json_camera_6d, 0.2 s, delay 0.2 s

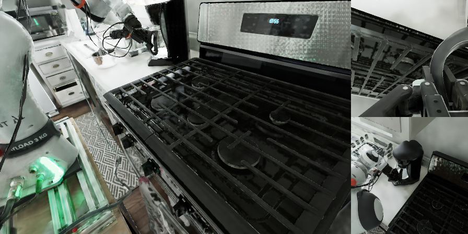R -133 -368 887, 62 78 2, 54 -45 71, 17. Camera 361, -12 -79 -61
{"arm": {"position": [-0.133, -0.368, 0.887], "rotation": [-0.563, 0.435, 0.703, 0.543, -0.447, 0.711], "gripper": 0.017}}

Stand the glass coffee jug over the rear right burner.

{"arm": {"position": [-0.166, -0.344, 0.858], "rotation": [-0.602, 0.531, 0.596, 0.358, -0.488, 0.796], "gripper": 0.000}}
